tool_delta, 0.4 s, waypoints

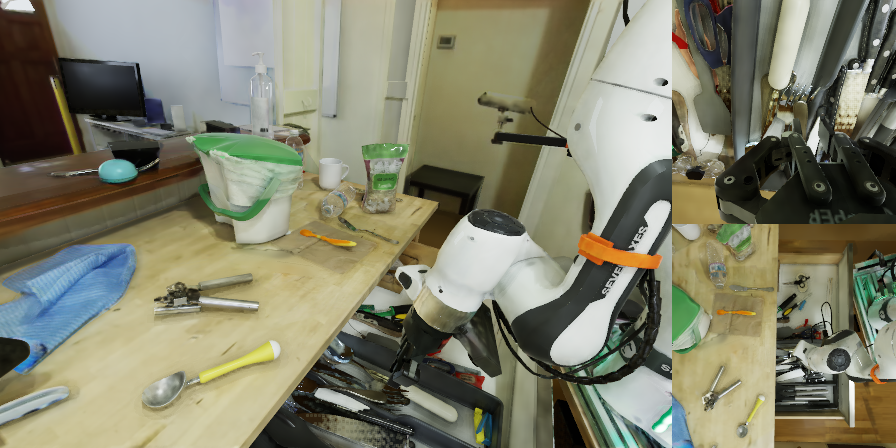R 135 507 405, -25 97 7, -30 -1 -95, 26. Camera 410, 2 45 89, 100 -5 0

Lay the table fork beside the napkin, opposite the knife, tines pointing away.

R431507544495482483501
